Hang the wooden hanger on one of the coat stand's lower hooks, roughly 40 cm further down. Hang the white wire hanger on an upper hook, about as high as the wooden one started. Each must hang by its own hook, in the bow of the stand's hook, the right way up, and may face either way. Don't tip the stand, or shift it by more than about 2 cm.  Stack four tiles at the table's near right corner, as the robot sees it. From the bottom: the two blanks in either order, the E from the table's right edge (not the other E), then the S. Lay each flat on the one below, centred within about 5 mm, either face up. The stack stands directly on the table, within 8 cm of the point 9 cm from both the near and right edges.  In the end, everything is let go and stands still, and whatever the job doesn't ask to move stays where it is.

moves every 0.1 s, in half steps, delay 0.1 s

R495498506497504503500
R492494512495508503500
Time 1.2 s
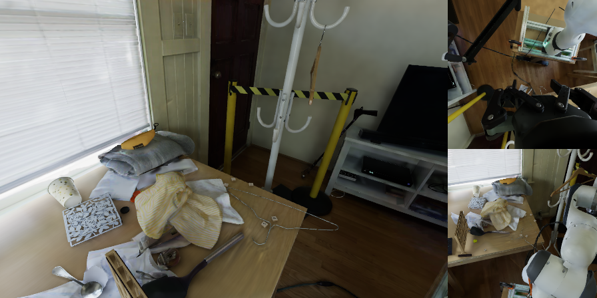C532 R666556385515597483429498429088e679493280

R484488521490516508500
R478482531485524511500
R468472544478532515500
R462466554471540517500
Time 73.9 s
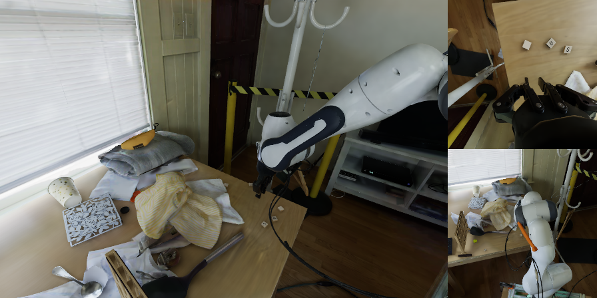C532 R541650414496600502439499421033e607517341

R444508547500464492500
R439508553501460493500
R435510557501456493500
R446508548501462493500
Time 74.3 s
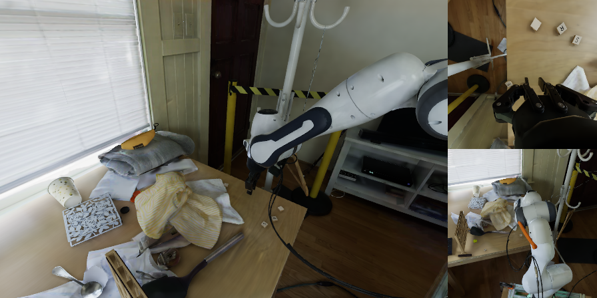C532 R532651420496600501455499411033e604523345

R439508553502460491500
R436510556502458491500
R443508548502464491500
R446510548504466493500
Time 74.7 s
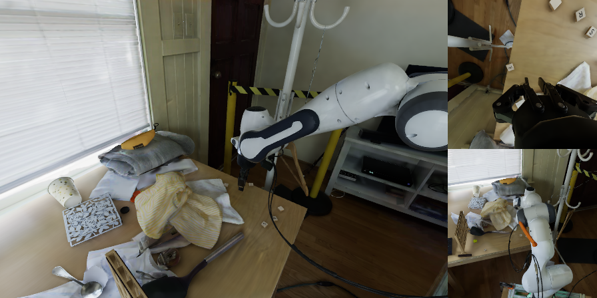C532 R523651425496600501473499404033e601531350

R453510546504468493500
R457510542502470491500
R462508539502474491500
R471508533504480493500
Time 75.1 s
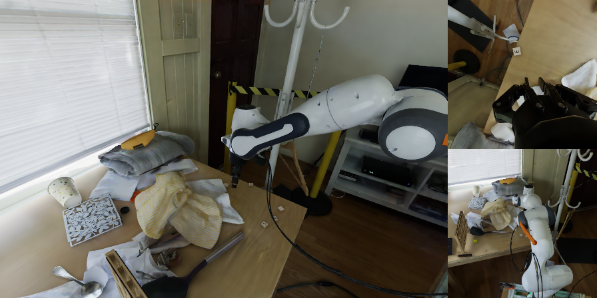C532 R516652430495600500488500401033e599540353

R476506530504482493500
R483506525504484493500
R486504522502486491500
R487504521502486491500
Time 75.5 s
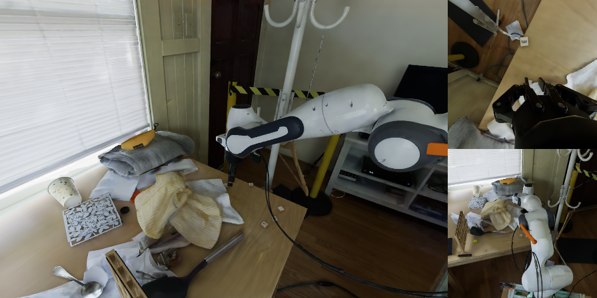C532 R511652433495600500495500400033e598547356

R487504521504488493500
R487504521504488493500
R492504515504490493500
R498502511504492493500
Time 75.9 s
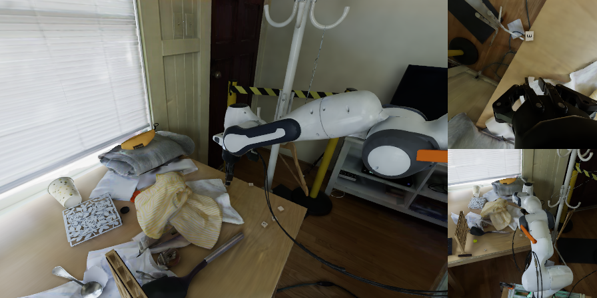C532 R509653435495600500500500400033e597552357

R502502510504494493500
R505502507504496490500
R506500505504496490500
R507500504504498490500
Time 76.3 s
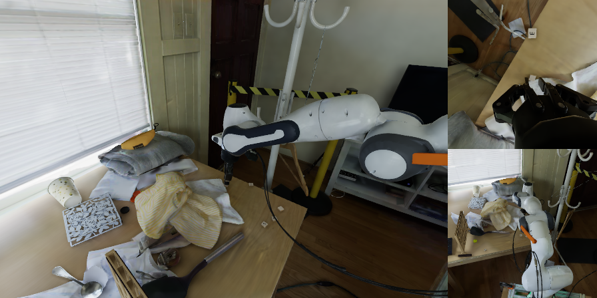C532 R508653436495600500502500400033e597555357

R504500504503500494500
hold
hold
hold
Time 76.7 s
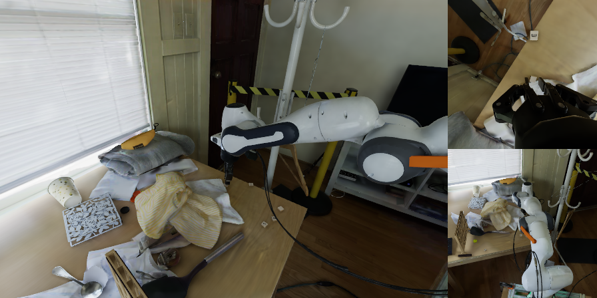C532 R509653436498600501504501400033e597557357

hold
hold
hold
hold
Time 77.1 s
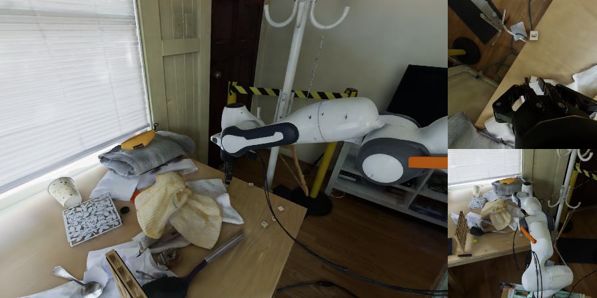C532 R509653436498600501503501400033e597557358

R503508497
R507514495
R507520495499498499500
R507518495
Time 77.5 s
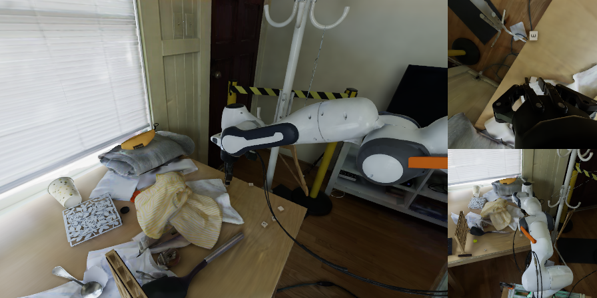C532 R509654436498600501502501400033e597558358

R507518495
R508516497
R508518497
R507516498499498501500
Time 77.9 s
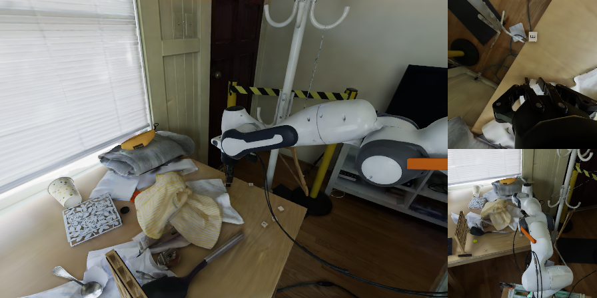C532 R510656435499600500502500400033e597558358

R506514500
R503510500
R501506501
hold
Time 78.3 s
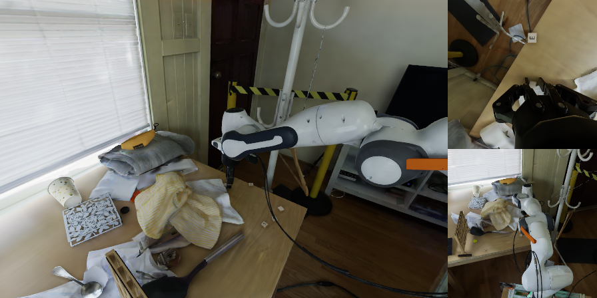C532 R511657435500600500502500400033e597559358

hold
hold
hold
hold
hold
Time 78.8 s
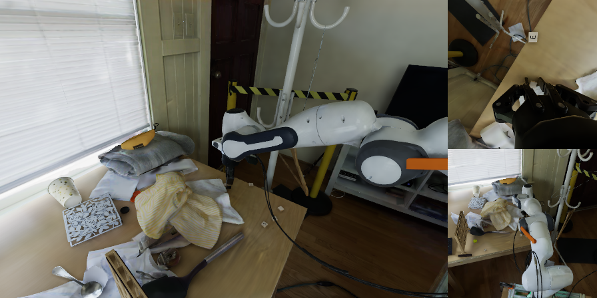C532 R511658435499600500502500400033e597559358

hold
R503498497
R503498497
R503498497
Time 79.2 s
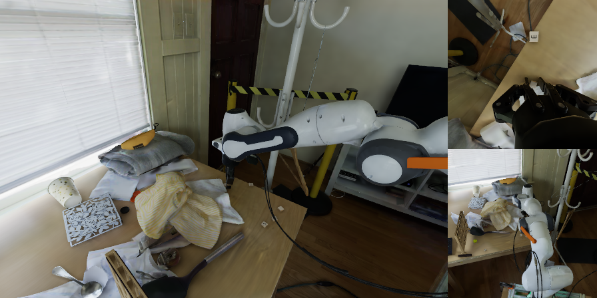C532 R510658435498600500503501400033e597558358

hold
hold
hold
hold
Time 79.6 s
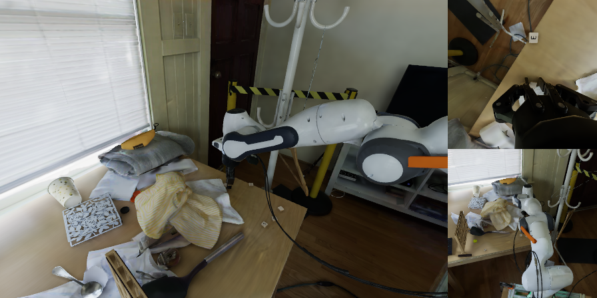C532 R511658435499600500503500400033e597558358

hold
R500498500500502500467
R500498500500502500467
R500498500500502500470
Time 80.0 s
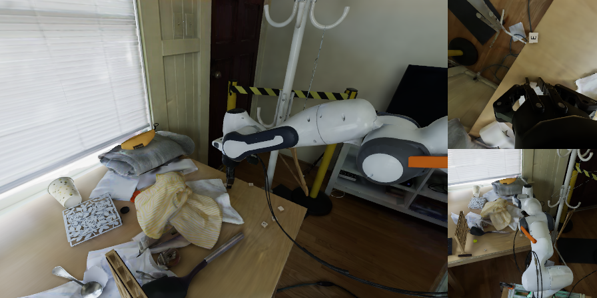C532 R511658435499600500503500400025e597557358

R500500500500502500481
R500500500500502500482
R500500500500502500482
R500500500500502500482
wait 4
R503472497
R505444497500504500490
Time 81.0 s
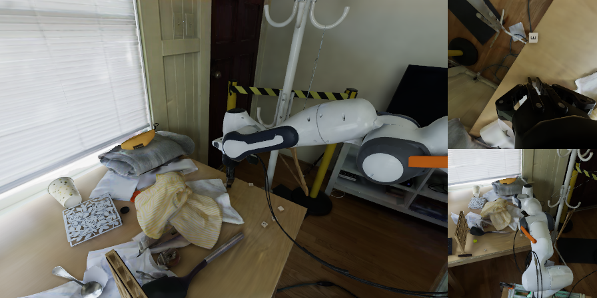C532 R511658435499600500503500400019e597556358

R529438480500518500490
R552442463500532500490
R556460459499530499490
R571478445499536499490
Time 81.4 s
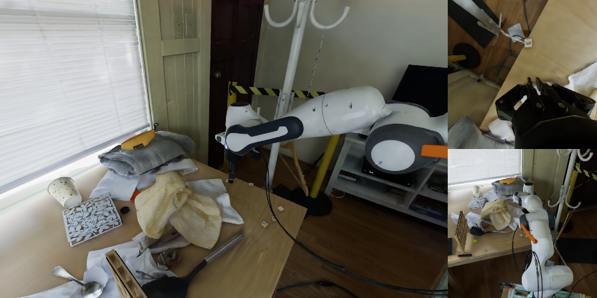C532 R514651434498600500494500400019e599548356

R579490439499540499490
R568496445501534499490
R572494441501536499490
R573492439503540500490
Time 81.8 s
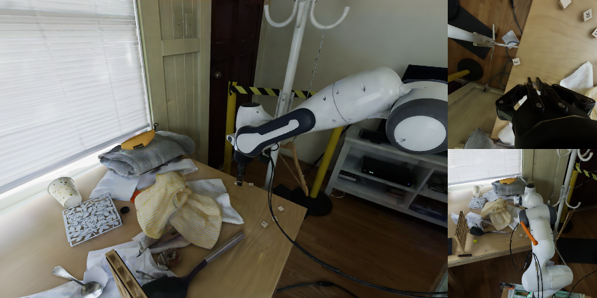C532 R523650428499600500475499403019e602534352

R560490449501534501490
R564488444501536501490
R566486444501540501490
R554488452503534500490
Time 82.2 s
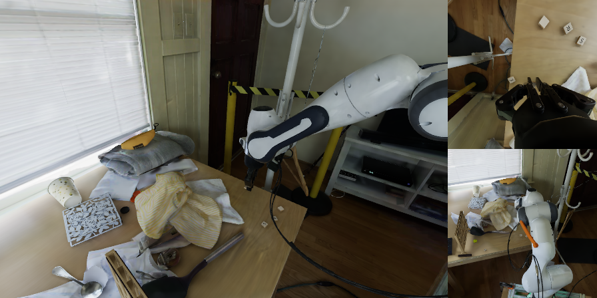C532 R533650421499600500457499410018e605524348

R558488450503536500490
R561488447503540503490
R547488456503532503490
R553488453503534503490
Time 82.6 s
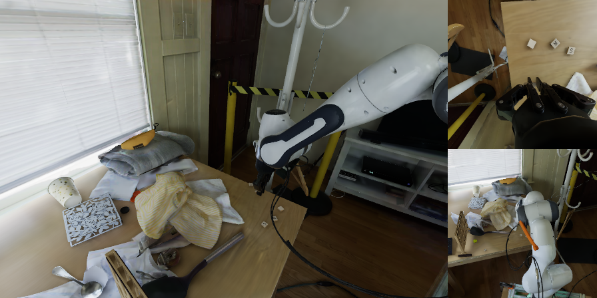C532 R544650415500600500440500420018e608516343

R555486450503538503490
R545486459503532503490
R547486456504534501490
R543486458504534501490
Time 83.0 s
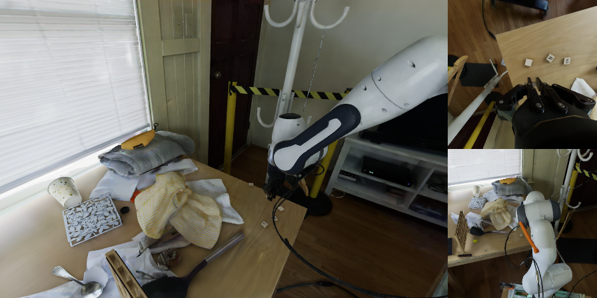C532 R553650408500600500426500433018e612510339

R540486461503532503490
R521486473503520503490
R513494479503516503490
R506500487503514503490
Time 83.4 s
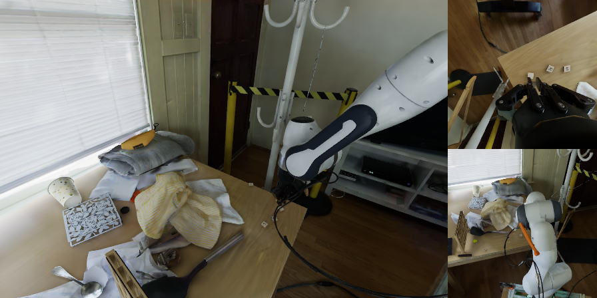C532 R561650402501600500416500445018e615506335

R502508491503512503490
R500508494503510503490
R494506497504506501490
R487506502506504503490
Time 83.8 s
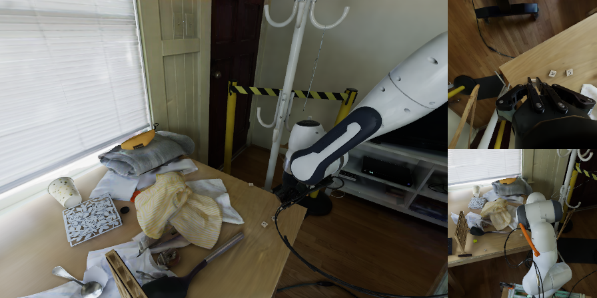C532 R565652400501600500413500451018e616505335

R482506505
R478510507
R476512508
R475512510
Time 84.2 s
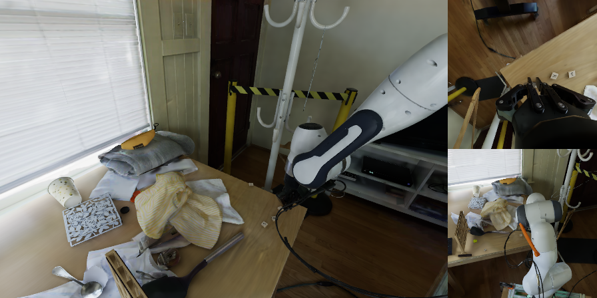C532 R566653399500600501412500453018e616505335

R474510511
R474508511
R471506511
R471506511
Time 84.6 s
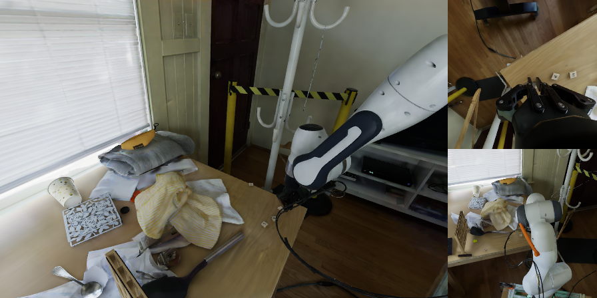C532 R567654399500600501411501454018e616505335

R474506511
R479506511
R486504509
R493502507
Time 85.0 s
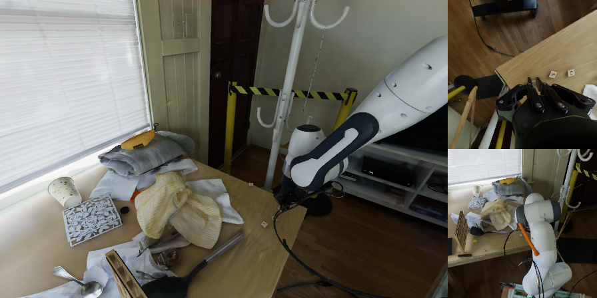C532 R564655400499600502412500452018e614506335

hold
hold
R504498498
R504498498
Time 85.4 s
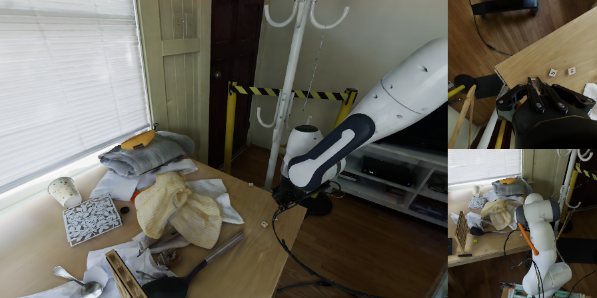C532 R563655401499600503412501452018e613507335

R504498498
R504498498
R504498498
R504498498
R504498498
R504498498
R504498498
R504498498
R504498498
R503498497
R503498497
R503496497
R503496497
R503496497
R501496499
R500496497
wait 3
